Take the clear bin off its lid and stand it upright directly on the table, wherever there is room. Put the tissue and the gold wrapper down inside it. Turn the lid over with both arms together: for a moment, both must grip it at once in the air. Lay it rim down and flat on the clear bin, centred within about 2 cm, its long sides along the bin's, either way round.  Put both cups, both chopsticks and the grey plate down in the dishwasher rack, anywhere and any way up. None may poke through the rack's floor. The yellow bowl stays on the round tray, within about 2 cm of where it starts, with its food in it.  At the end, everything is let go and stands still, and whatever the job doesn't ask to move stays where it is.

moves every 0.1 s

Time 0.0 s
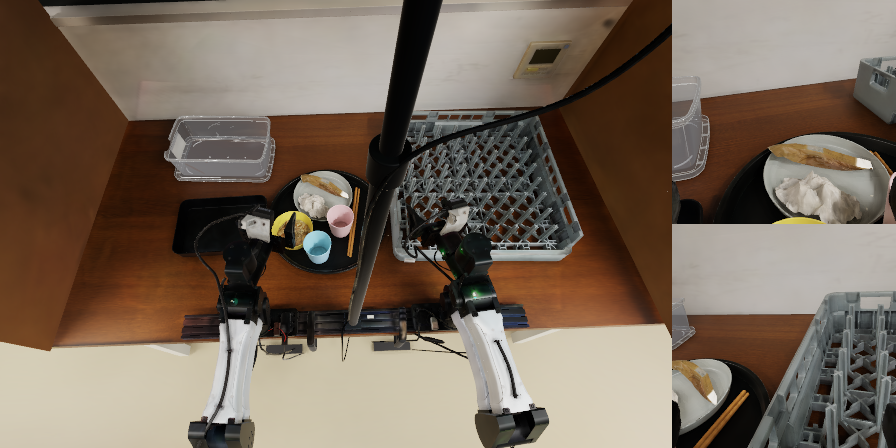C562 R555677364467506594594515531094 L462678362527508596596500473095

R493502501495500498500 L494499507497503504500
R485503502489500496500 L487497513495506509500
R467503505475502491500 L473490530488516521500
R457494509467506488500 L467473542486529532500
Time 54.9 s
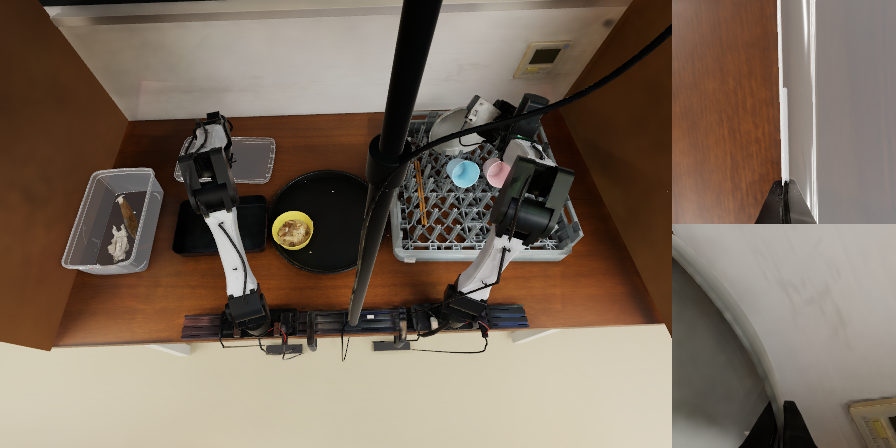C562 R603673440483535592547421539004 L402724417466594502506500600002

R496533507491500501497 L501500497
R496515508494500499497 L500492500
R497502510498500498497 L499484502
R498495506 L502462504502500500499
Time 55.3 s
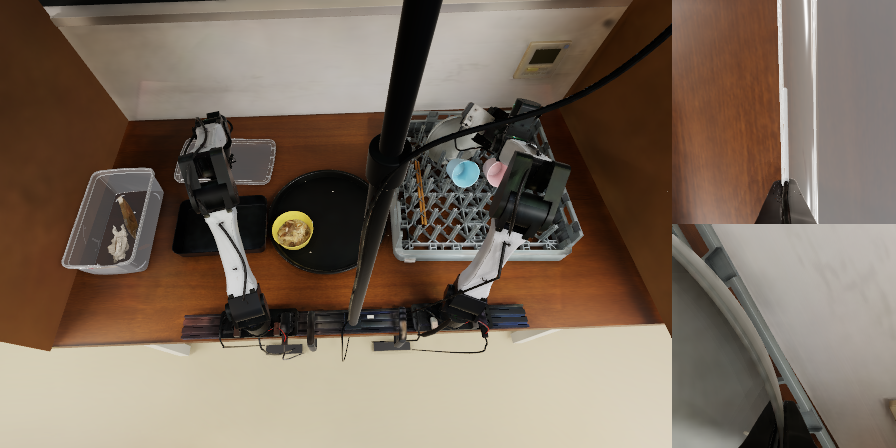C562 R603681441483543589549425545004 L402723415467594497506505600002

R498493503502500499497 L506441507506500500499
R498492503 L537422499528501500499
R498493503 L566404493550501499499
R498493503502500499540 L584398486556501498499
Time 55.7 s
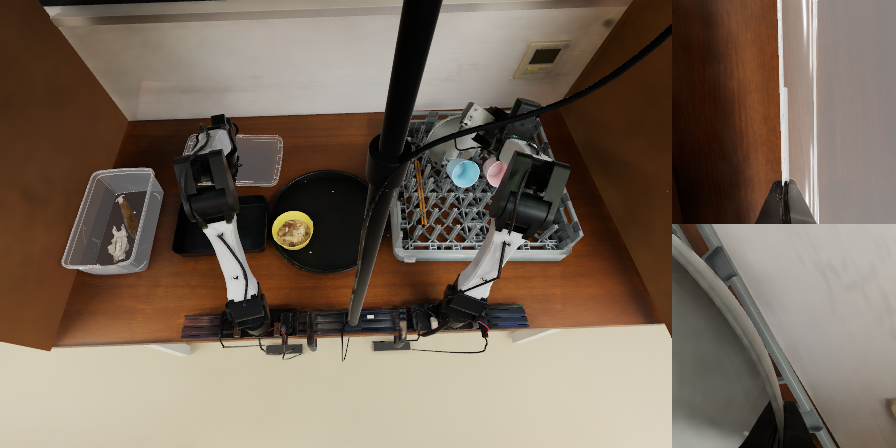C562 R603681441483543589548425545011 L415711408469593518507484598002

R498493503502500499540 L584405491556501498499
R498493503502500499524 L575433489551499496499
R498493503 L570456482545498495499
R500489492 L561458482541496495499
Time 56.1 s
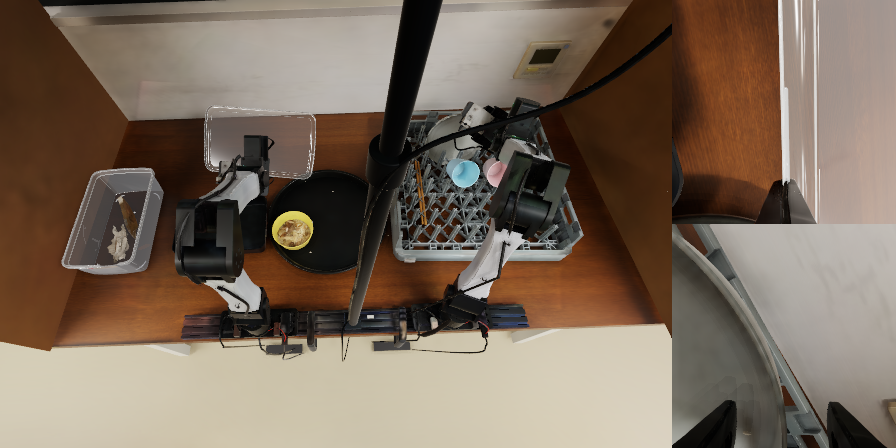C562 R602680442483542589548425545043 L443697403476573564511437577002

R503485482 L552452485540495496499
R505476461502500500500 L533451492533493496499
R503467442501498502500 L519456494526493497499
R484466452501494512500 L504460499519493498499
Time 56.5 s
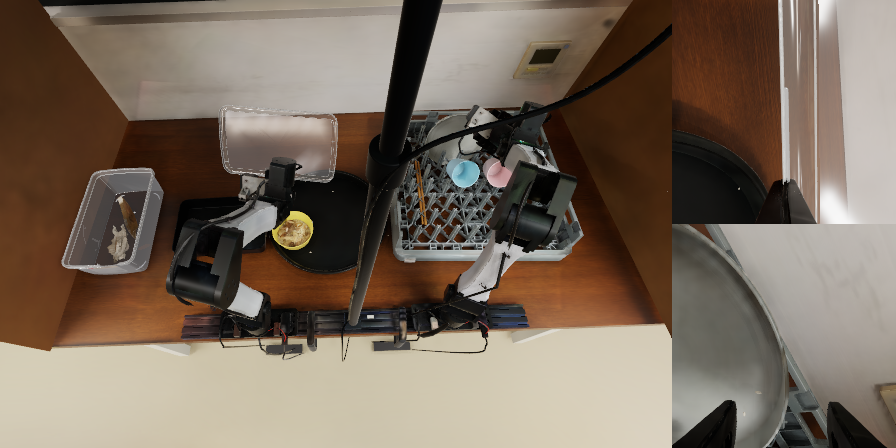C562 R603674431483542589549425544043 L456693398477556580509420559002

R460469473503490521500 L499463502515494498499
R423479490499484537500 L494464506511495498499
R397485496495479549500 L493465507510496498499
R390484490488476552500 L494465508510497498499
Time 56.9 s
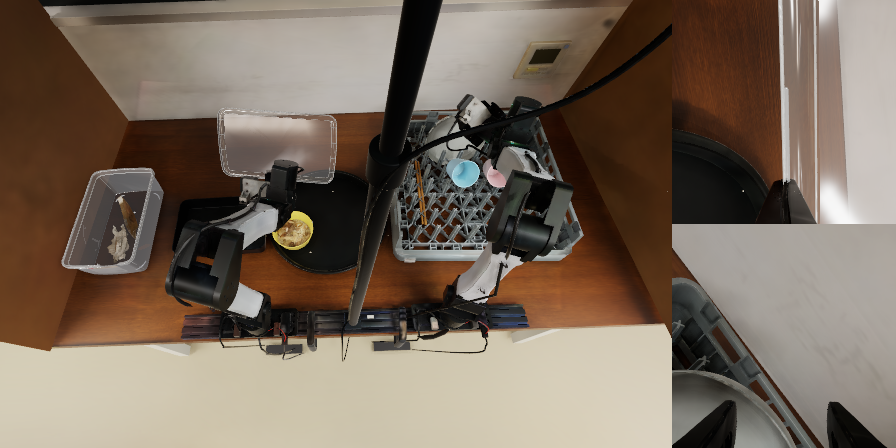C562 R581663431459527587562438548043 L456694397475556579508420560002

R398489481480475551500 L497462509511497498499
R409497475475474547500 L497462510512498498499
R414501472472474543500 L498460511512498497499
R416511468466472539500 L498460511513498497499
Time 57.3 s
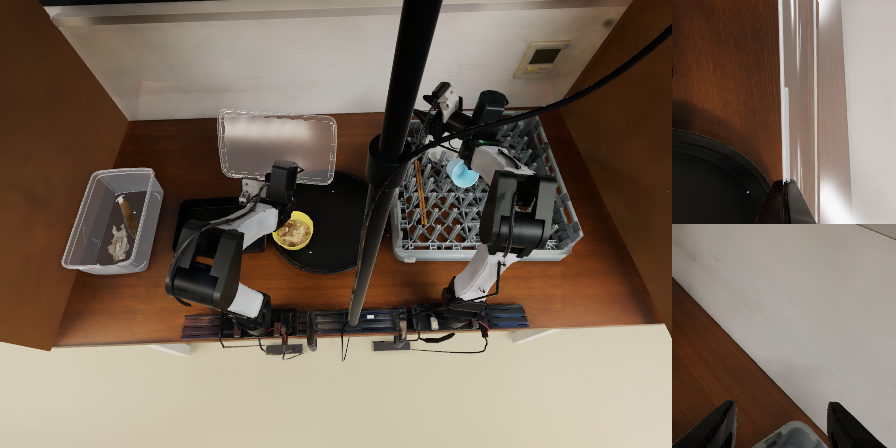C562 R550655427428511569565474572043 L455694397475557578509421560002

R418518465462470535500 L498460511513498497499
R421523461458468530500 L498463511512498497499
R424525458455466525500 L499472508509498498499
R433527457455466519500 L499485504504498499499
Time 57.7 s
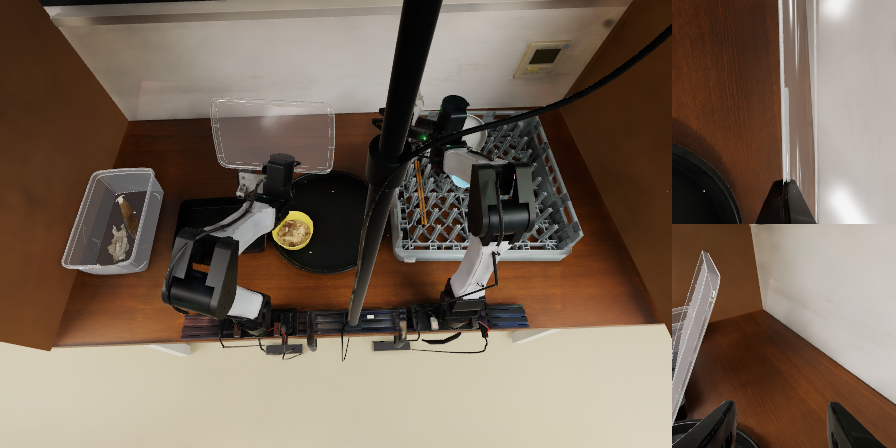C562 R522658418408503539538516591043 L455686399475550583506415552002

R441525457457468515500 L499495501
R458519465465474510509
R471514472471479505509
R490509485481489501507
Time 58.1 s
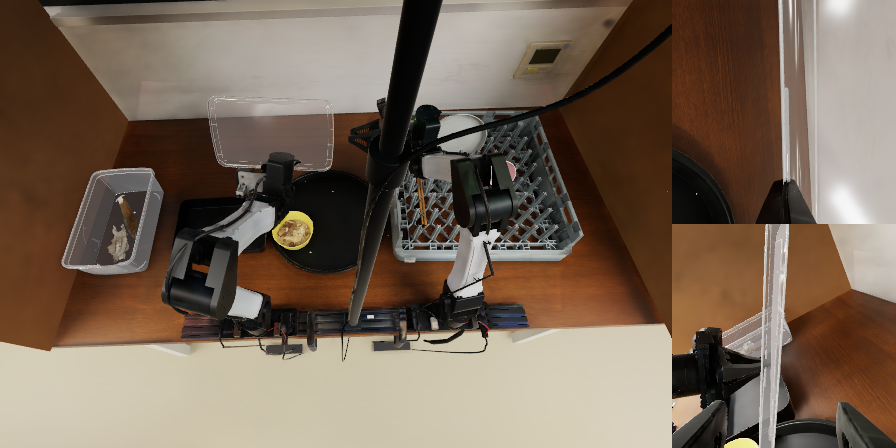C562 R508663408401500515513545588052 L455685400474549583505414552002

R502503495492496500500
R505500499
R504499500
R503499499
R503499499
R503499499
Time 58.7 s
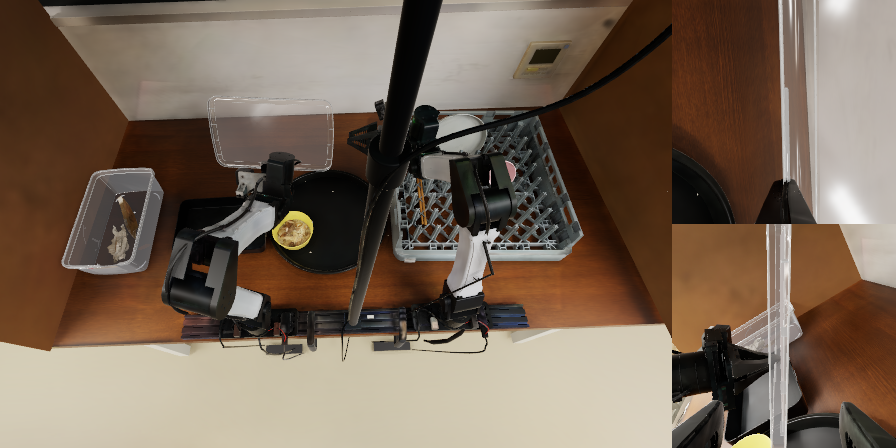C562 R507664407401500511510551586054 L455685400474549583505415552002

R502499499
R502499499
R502499500
R502498500
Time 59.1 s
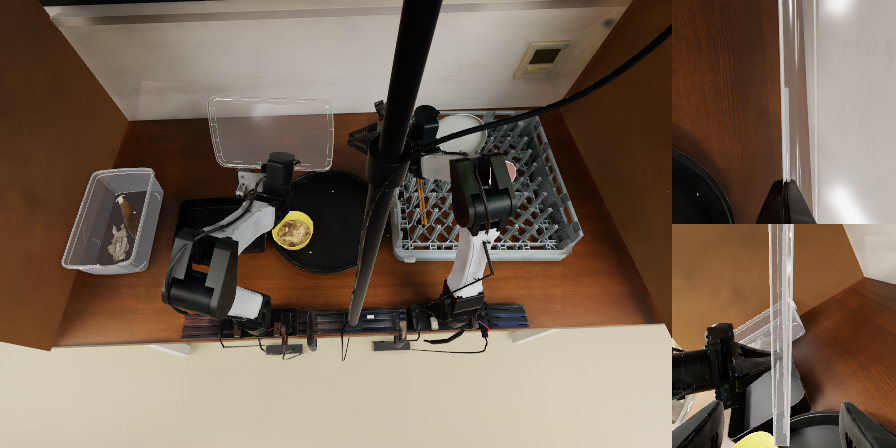C562 R508664407401500510509552585054 L455685400474549583505415552002

R502498501
R501498500
R500498500
R500498500
R500498500
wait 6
R490499501
R480499502
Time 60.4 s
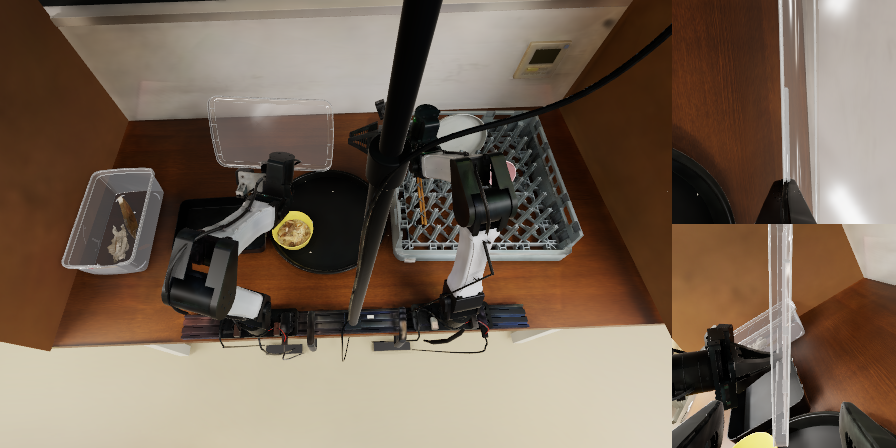C562 R507663407401500510509551586054 L455685400474549583505415552002

R466500504
R453505505
R453510507497502499500
R459517510496504499500
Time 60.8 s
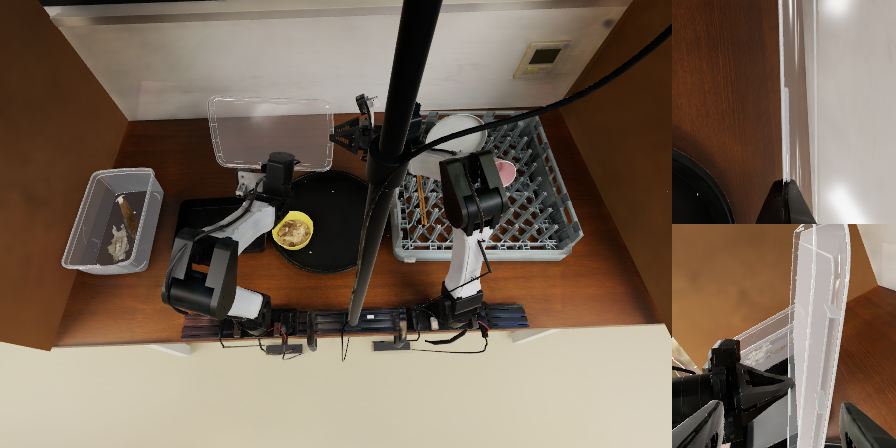C562 R494660406400499507506549587054 L455685400474549583505415552002

R473518511496504499495
R483517510496504499495
R493515508497504498500
R499515506497503498500
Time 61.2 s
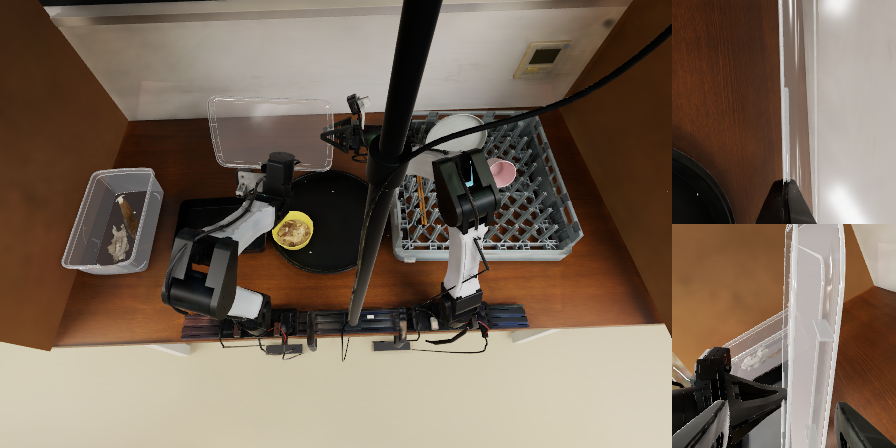C562 R490661408400500509508550586050 L455685400474549583505415552002

R498514505498502499500
R498513504
R498513504499501499460
R498513504498502499460
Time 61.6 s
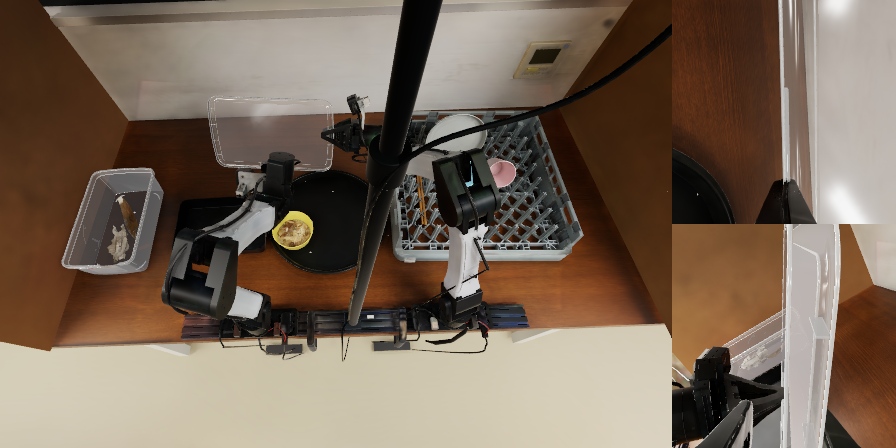C562 R491661409401500510509550586020 L455684400475549583505415552002

R497513503498501499472
R497513500498500499488 L499502500
R497512500499500499489 L499502500
R497512500499500499489
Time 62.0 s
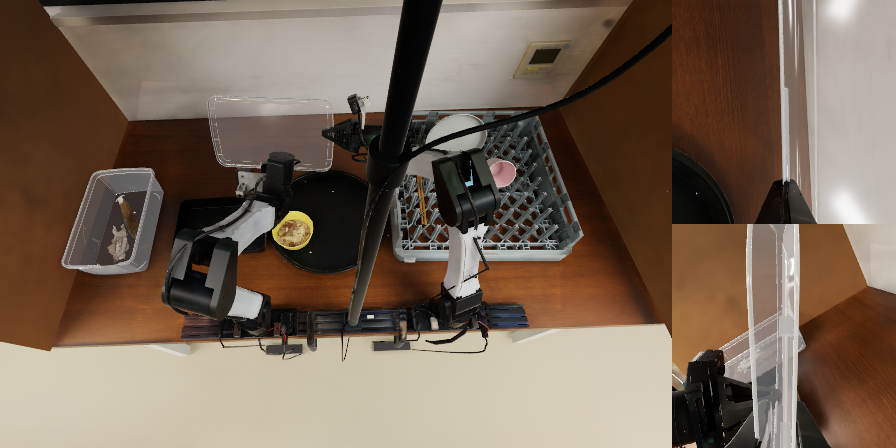C562 R491661409401500512510551585011 L455684400474549583505415552002

R498511500499500499489
R498510500
R498509500
R499508499
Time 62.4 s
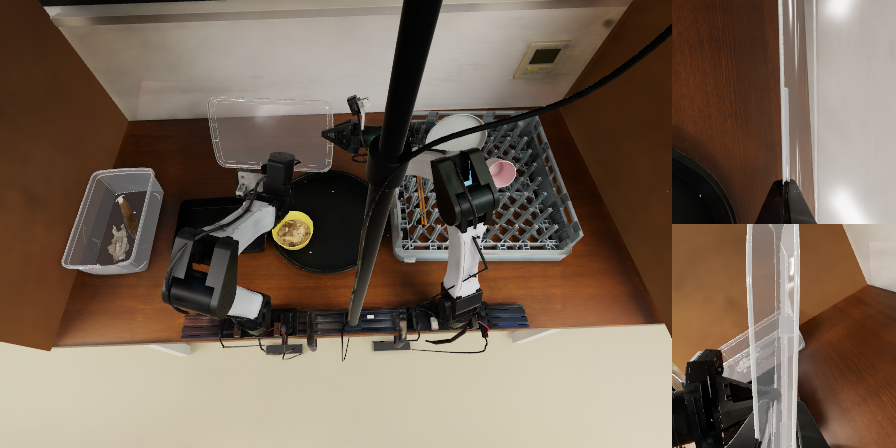C562 R490662410401500512510552585011 L455685399474550583505415553002

R499506499
R499506499
R499506499
R499505499 L501499500501501500519
R499505499 L502499500501501499519
R499504500507500499490 L503497495501501500513
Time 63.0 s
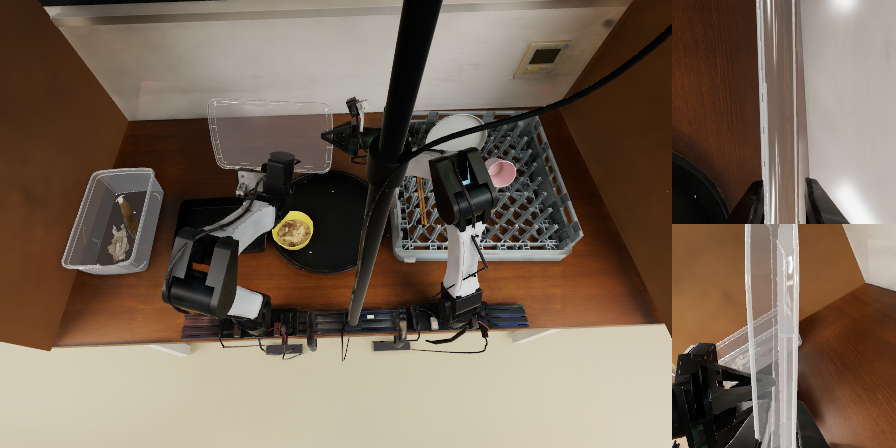C562 R490664410401501512510550586011 L455684400474549583505414551020

R500499501514500499490 L504496489
R498500507537500497490 L503488479501501500500
R498499512556500495490 L504482470501502500500
R498490518573500495490 L497487473509507498510
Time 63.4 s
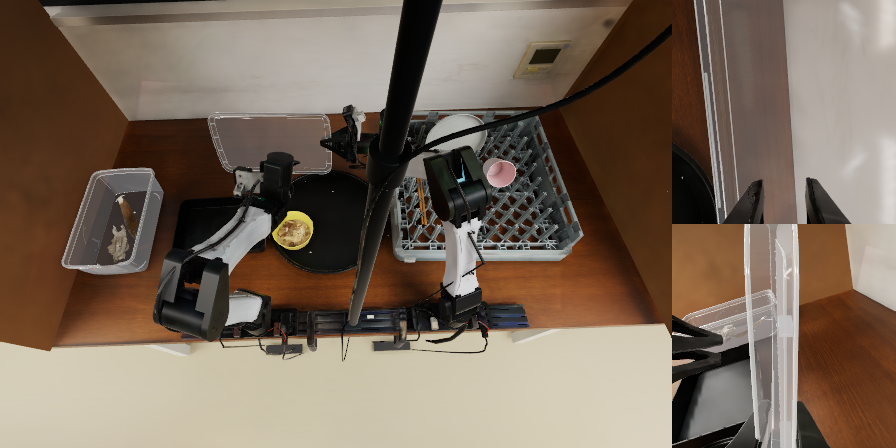C562 R489672411401504511511519598011 L456675395478543588504410544023

R498477522584499496490 L492493481516512496510
R499471522589499496490 L490504488517517497514
R500473520589499495490 L493513494515521499510
R501475518584499496490 L498517498511522500513
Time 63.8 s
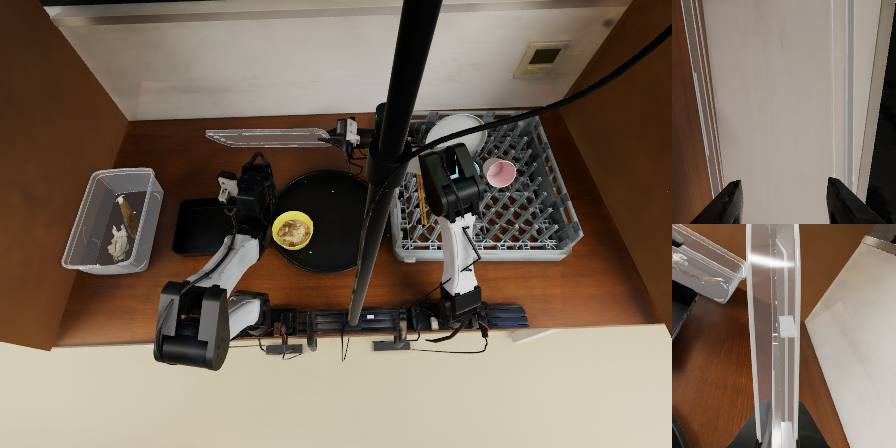C562 R487673417401504511506440580011 L450666393490513599499401513042

R502475518579499496490 L502520499507521501509
R502475517571499497490 L506523500503519501510
R502475515565499498490 L507523499501516500506
R503474513551499499490 L506523498499513500507
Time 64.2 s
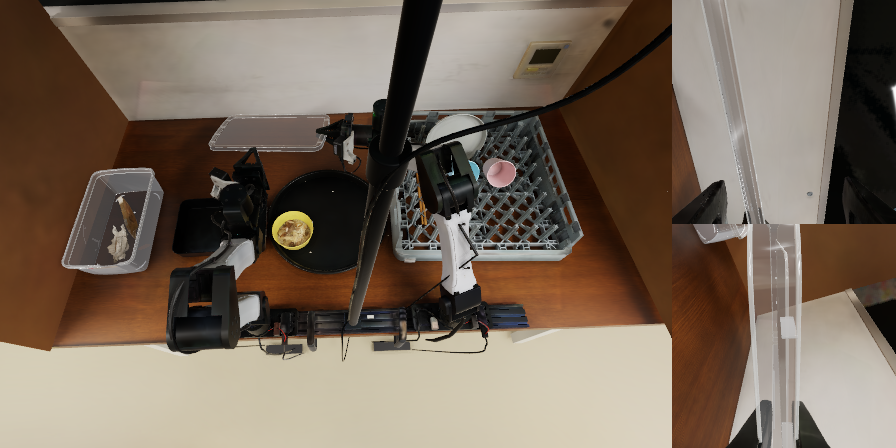C562 R485674420401504511499403525011 L449664394504498600500400498055

R504474510539499500490 L505523498497510499505
R505472507522500501490 L505524498494507499500
R505472505510500502490 L505524497492504499500
R506472504503500503490 L503523497493502499500
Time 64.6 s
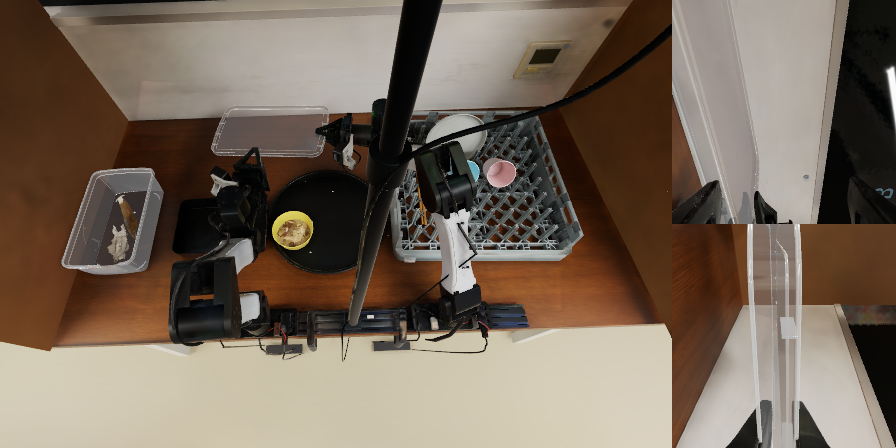C562 R485674421401504511496400503011 L450665394511497599500400497058

R506471505502500503490 L501522497493501499500
R506471505502500503490 L500520497494500499500
R505471504502500503490 L500517498495500500500
R505470504502500503490 L499513499496500500500
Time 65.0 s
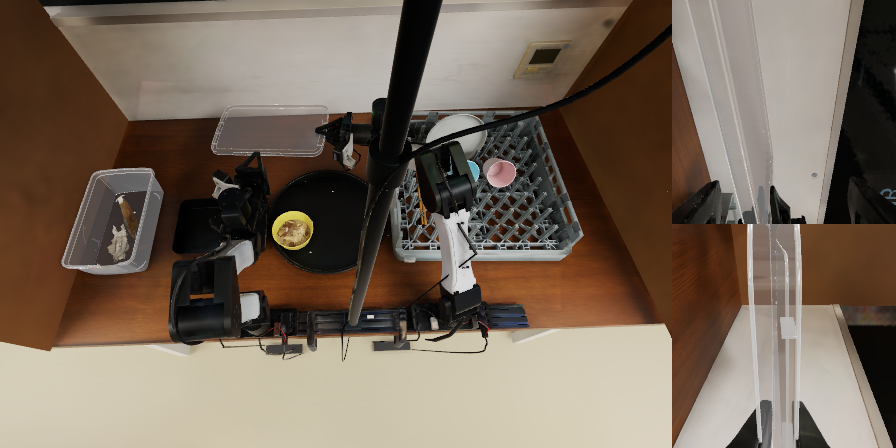C562 R485673422401504510496400502011 L450669394511500599499400500058

R505473503501500503490 L499508500
R505478502 L499503500
R504482501
R502484499
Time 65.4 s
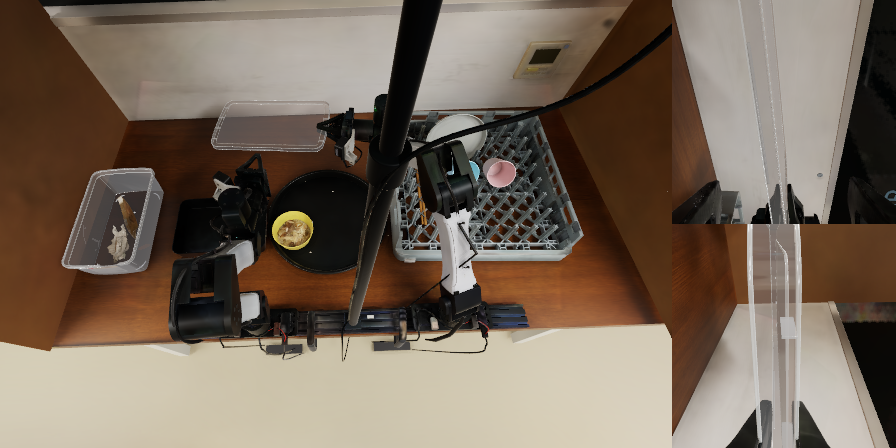C562 R486671423401503511498400504011 L450670394512502599499400502058

R501486498
R500489498
R500494499
hold
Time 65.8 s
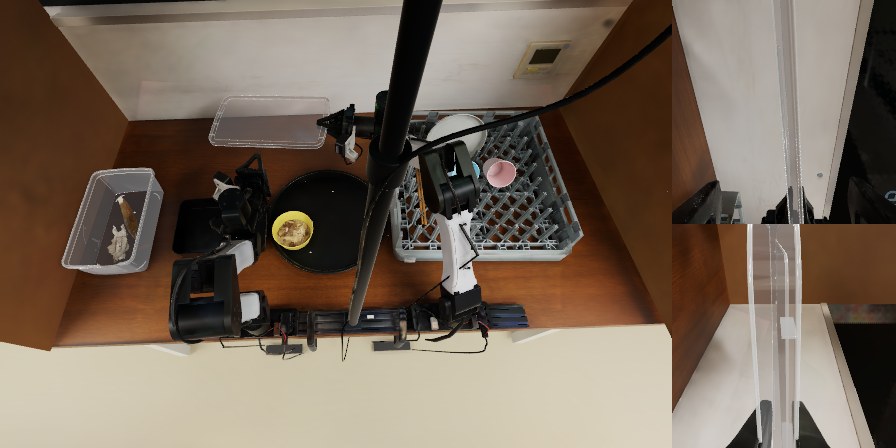C562 R486667422401501510499400502011 L450670394512502599499400502058

hold
hold
L501497508500500499500
L502494517500500498500
L504488529500500496507
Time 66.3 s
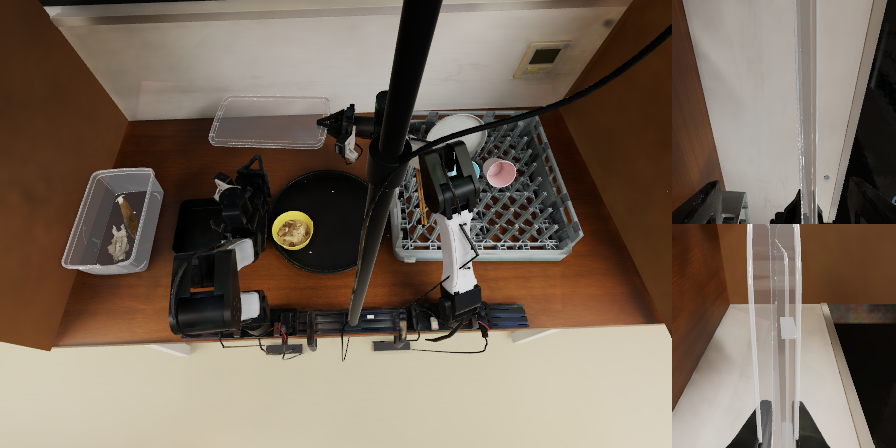C562 R486667422401501510499400502011 L450673396512505599498400506060

L504477539502500495507
L505478539504499496500
L505485535504499497500
L505491528503499498500
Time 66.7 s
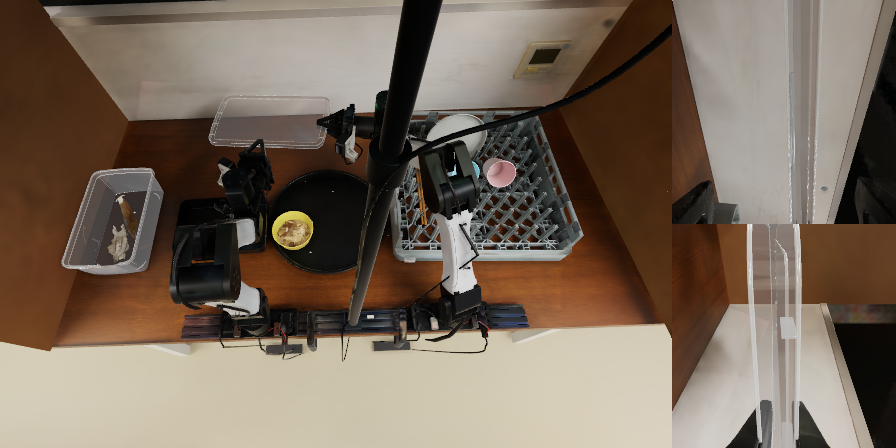C562 R486667422401501510499400502011 L451672406512506599496400507064

L504490523504499498500
L504488517505499499490
L503488514505499499490
L503486509504500499495
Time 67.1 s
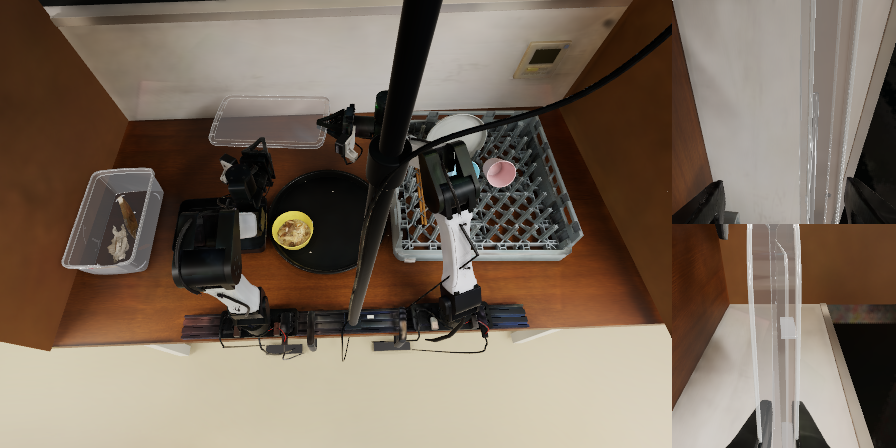C562 R486667422401501510499400502011 L451673410511506599496400507055

L503484505504500499500
L503483504504500499500
L503483505505500499500
L503482505505500499460
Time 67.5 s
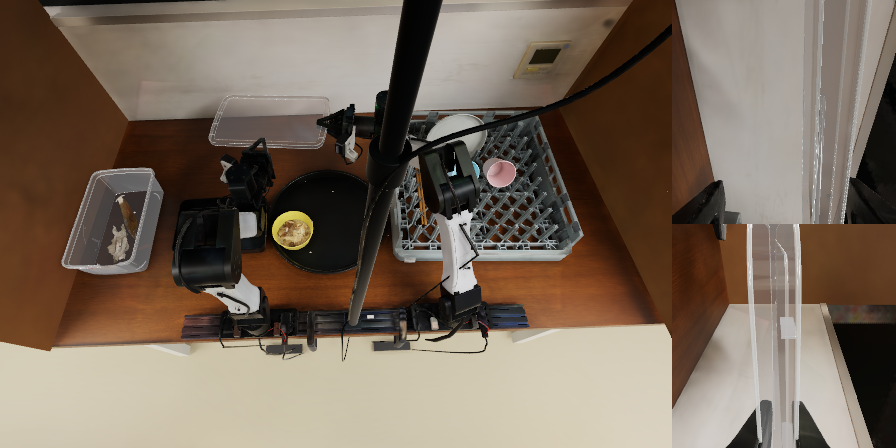C562 R486667422401501510499400502011 L451674410511507599496400508055

L503482505505500499460
L503485504504500499467
L503491503502500499484
L503492502502500500488
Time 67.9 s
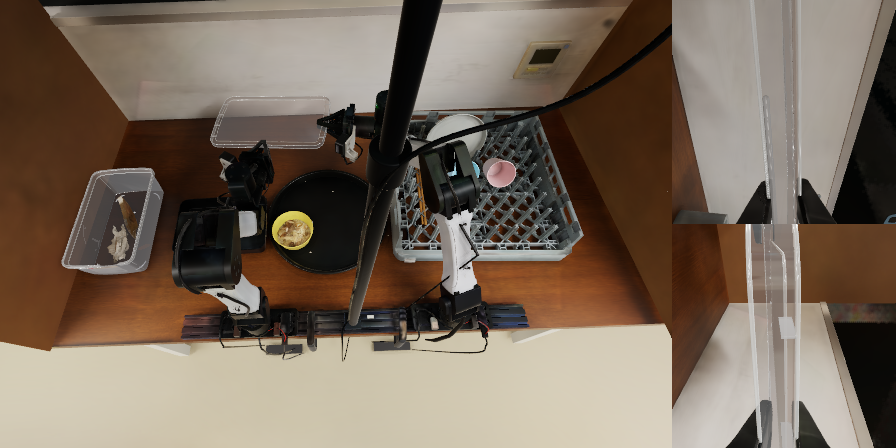C562 R487667423401501511499400502011 L451671411511504599493400504013

L503493502502500501488
L503494502502500502488
L502494502
L501494501
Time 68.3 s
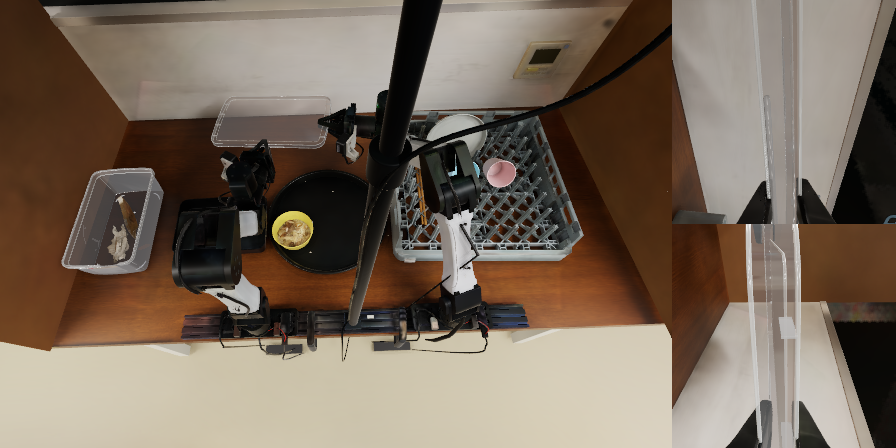C562 R487667423401501511499400502011 L452671411511504599493400504013

L500495501
L500495501
L500495501
L500496501
L500497500
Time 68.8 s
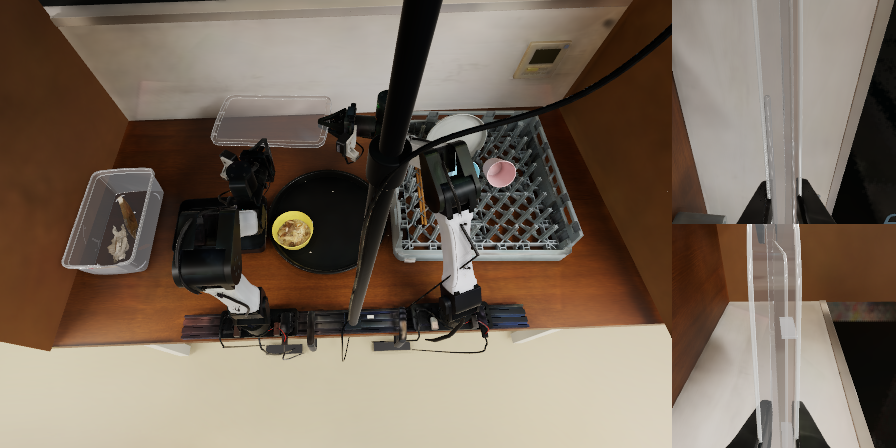C562 R487667423401501511499400502011 L452670411511503599494400504013

L500498500
L500498500
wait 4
R499501500500500500530
R499501500500500500530
R499501500499500500520
